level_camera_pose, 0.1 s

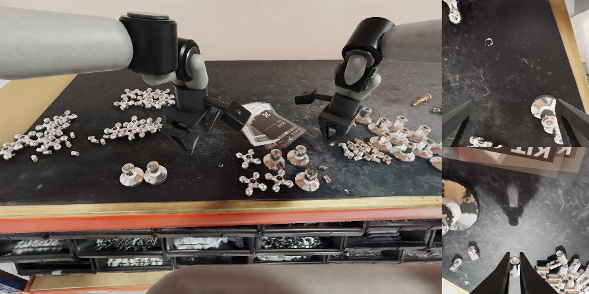R 279 388 410, 0 100 -2, 66 1 75, 9. L -51 325 344, 1 100 0, -43 0 -90, 77. Base. Camera 439, 0 71 70, 100 0 0
R570597353500600498566501575009 L487581336501600500457500410077 B500500500

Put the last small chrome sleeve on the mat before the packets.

R566598351501600499559501581000 L487581336501600500457500410078
